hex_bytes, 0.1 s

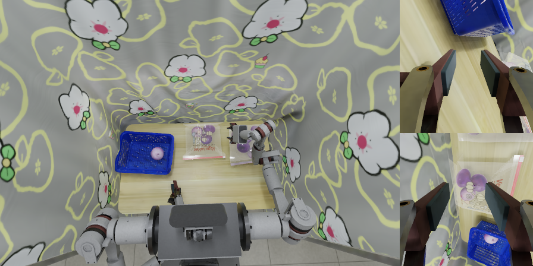R 159 1037 389, -18 91 38, 0 38 -92, 44. L -159 1286 145, -25 38 89, 43 -78 46, 30. Camera 1347, 0 94 35, 100 0 0

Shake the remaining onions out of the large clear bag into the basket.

8058088157FB8027BB6CE800800800800800800983
